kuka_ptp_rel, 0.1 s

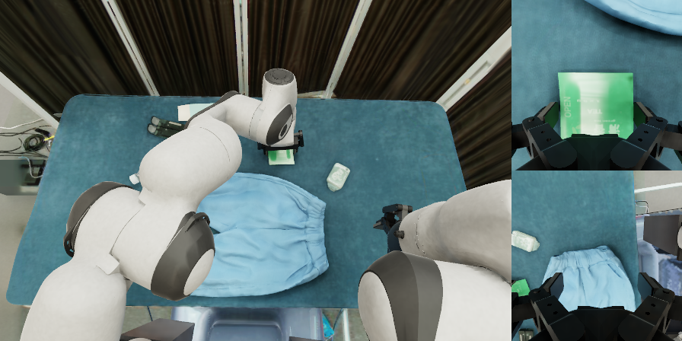R joints -1 -41 0 -153 1 112 46, 331 -253 312, 0 2 -100, -100 3 0, 85. L joints -17 56 -8 -74 -3 125 106, 657 -62 13, -12 -11 -99, -15 98 -9, 85. Camera 252 -17 865, 36 3 -93, 12 -99 1

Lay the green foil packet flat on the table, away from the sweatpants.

L: PTP_REL {A1 -0.36, A2 0.17, A3 0.23, A4 0.32, A5 0.32, A6 -0.16, A7 -0.45}
L: GRIP(84.9)
